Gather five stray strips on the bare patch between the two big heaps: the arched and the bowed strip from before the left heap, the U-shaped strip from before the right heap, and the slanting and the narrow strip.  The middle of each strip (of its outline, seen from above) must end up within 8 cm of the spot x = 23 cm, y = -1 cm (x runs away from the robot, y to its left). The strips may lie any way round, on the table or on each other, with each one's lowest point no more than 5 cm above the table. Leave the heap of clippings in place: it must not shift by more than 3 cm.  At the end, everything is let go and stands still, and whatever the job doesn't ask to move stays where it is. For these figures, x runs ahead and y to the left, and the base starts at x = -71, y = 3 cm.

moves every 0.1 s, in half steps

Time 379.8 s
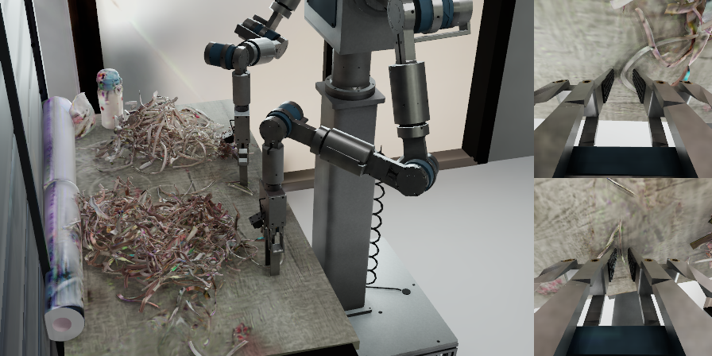C531 R488772703501600500497500600019e510699775 L507772606500600500473500596032e580697584 E500545

Re488498505
hold
hold
hold
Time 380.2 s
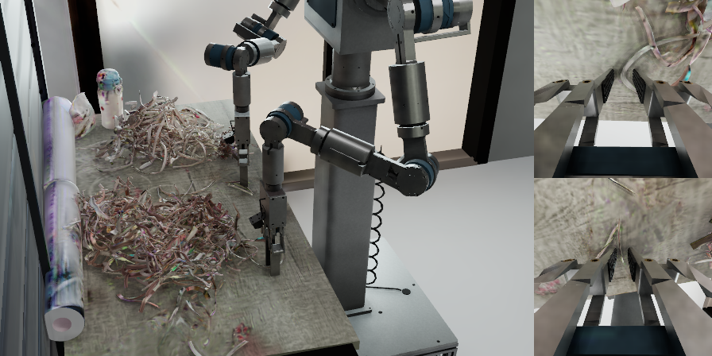C531 R488772703501600500497500600019e509699775 L507772606500600500473500596032e580697584 E500545

R500498500500500500481 L500500500500500500468
R500498500500500500481 L500500500500500500468
R500498500500500500492 L500500500500500500480
L500500500500500500490
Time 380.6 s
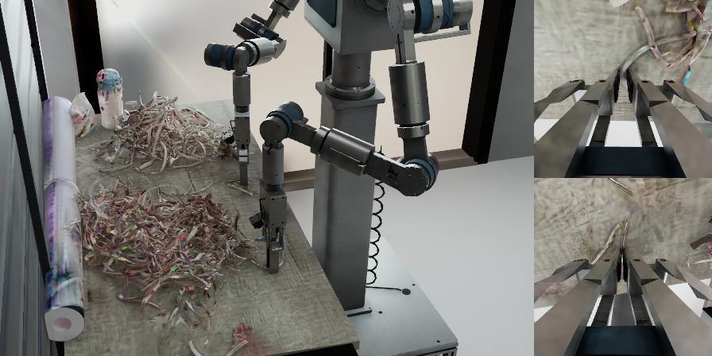C531 R488772703501600500497500600002e508699775 L507772606500600500473500596011e579697584 E500545

R500486500 L502496499500500487490
R500472500 L506494495499500475490
R498454499e478490498 L510494486500500473490
R498442499e473488494 L512494479499500475490
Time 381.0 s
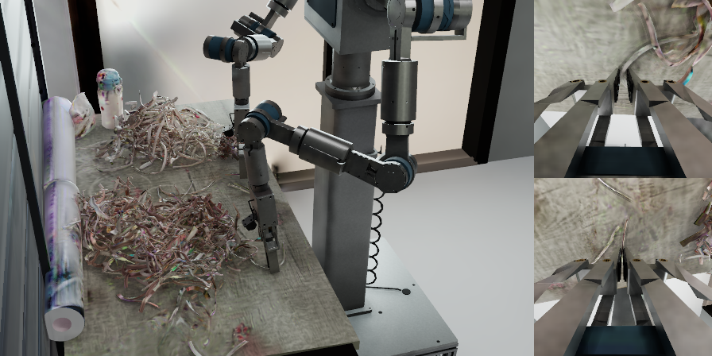C531 R488765703501600500498500600002e506698775 L509772605516599500474504596011e569696585 E500545

R498464499 L522496467500500485490
R500490500 L529496458
L534492456499498504490
L531488459500500506490
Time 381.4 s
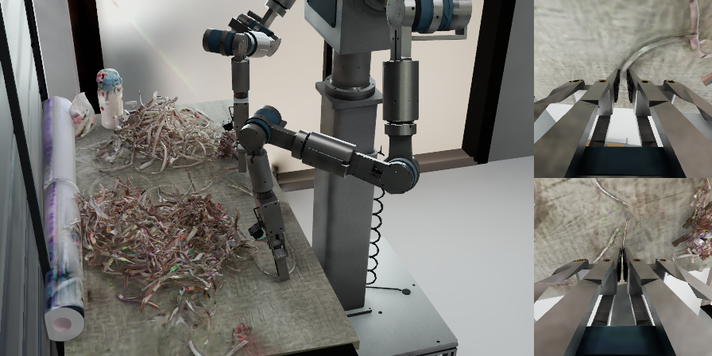C531 R487763704500600500497500600002e504697774 L515770596518598499474506596011e573694581 E500545

L521470469500500515490
Re486496506 L513454477500500521490
Re484496506 L508454486502500521490
L504458495503500520490e556514558
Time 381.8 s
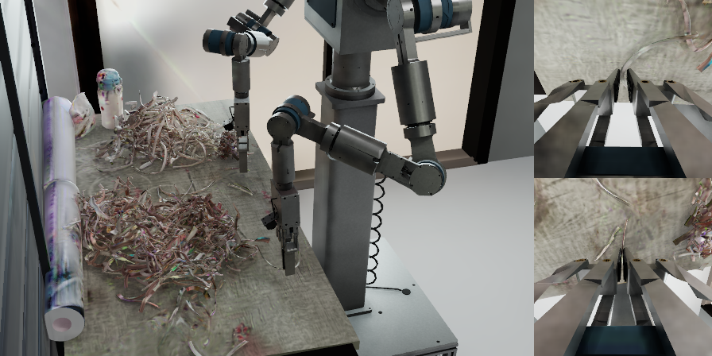C531 R488762703501600500498500600002e503696775 L516762592504600500474501597011e585692577 E500545

L502478499501500511490e529518565
L505494506e509496513
Le496500493
R500506500 Le493506496
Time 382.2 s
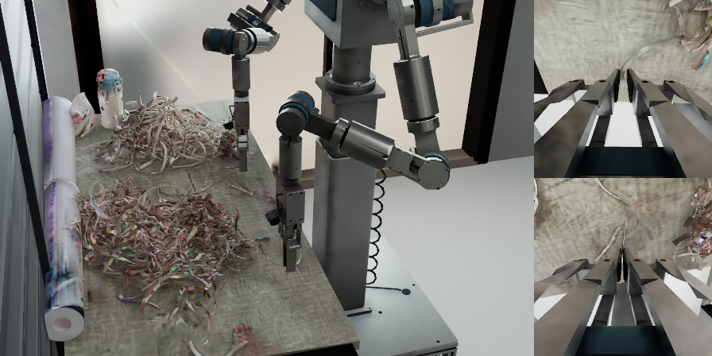C531 R488762703501600500497500600002e504693775 L517760591501600500473500596011e589694585 E500545

R500508500 Le493506496
R500506500 Le493506496
Le493506496
Le493506496
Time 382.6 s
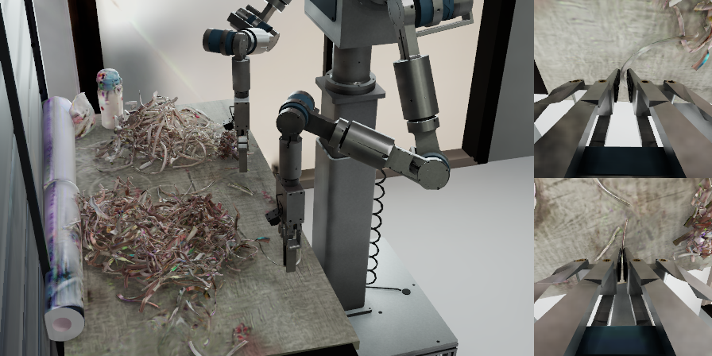C531 R488762703501600500497500600002e503693775 L517760591501600500473500596011e589694585 E500545

Le493506496
R468502497500510500498
R435502496500518500498
R406502496499524502498
R391504494500528500498
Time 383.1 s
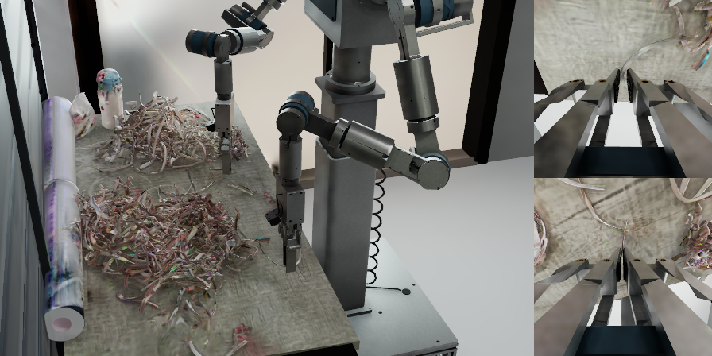C531 R473764703501600500512500599002e498690774 L517760591501600500473500596011e589694585 E500545

R390506493500530500498
R393506494498528501498
R416516495498522501498
R437526496500516500498
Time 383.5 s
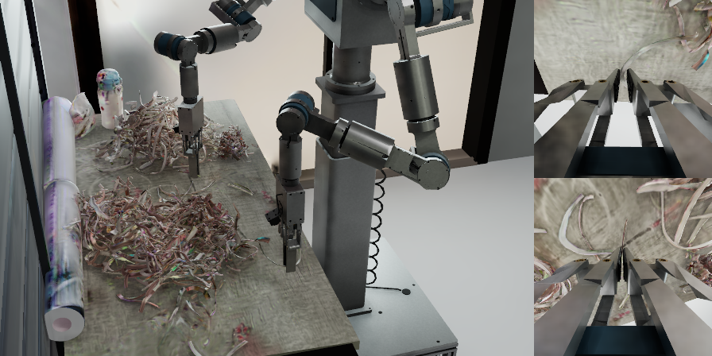C531 R453767703501600500531500595002e490684770 L517760591501600500473500596011e589694585 E500545

R465530498500508500498
R484528498
R496516499
hold
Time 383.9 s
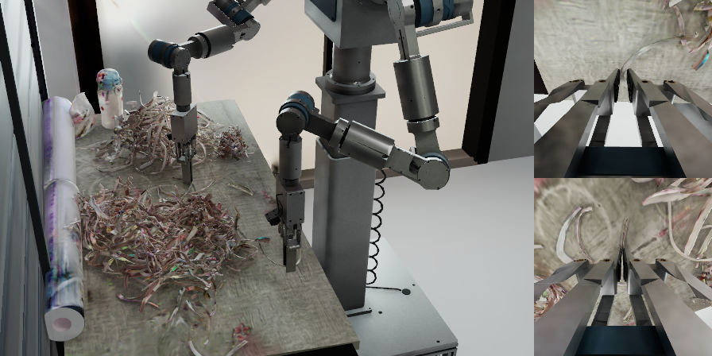C531 R449772703500600500533500594002e489682769 L517760591501600500473500596011e589694585 E500545

hold
hold
R500500500500502500525
R500498500500502500525
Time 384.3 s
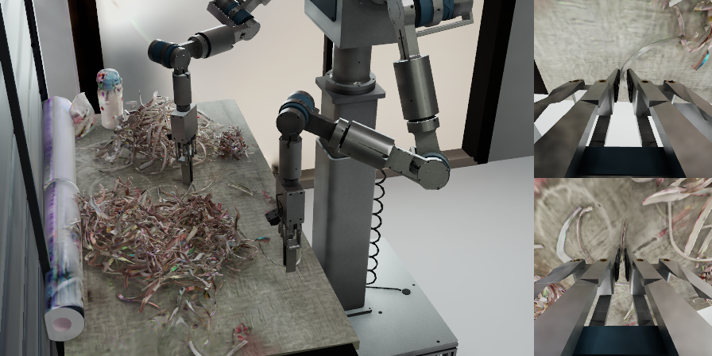C531 R449772703500600499533500594015e489682769 L517760591501600500473500596011e589694585 E500545

R502478499500500500520
R505458497500502500505
R529458492500510500500
R551464488500516500500
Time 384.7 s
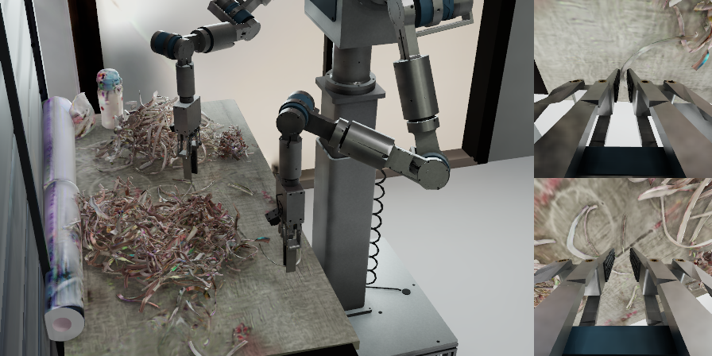C531 R453764701500600499538501592026e491683769 L517760591501600500473500596011e589694585 E500545

R582472484502522499500
R602478479502526499500
R607482477500526500500
R605482476500528500500e548520491
